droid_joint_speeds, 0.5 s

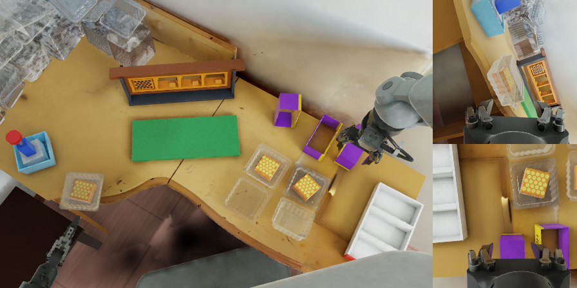R joints 65 40 -150 98 7 13 -30, 381 -424 89, 0 -1 -100, 75 66 0, 69. L joints 77 -33 1 -75 -108 2 45, 394 309 43, 82 -55 -19, -4 -38 92, 73. Camera 115 8 1083, 36 -9 -93, -25 -97 0

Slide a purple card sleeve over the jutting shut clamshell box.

[0.00, 0.00, 0.00, 0.00, 0.00, 0.00, 0.00, 0.23, -0.20, -0.38, 0.00, 0.53, -0.20, 0.51, 0.42, 0.19]
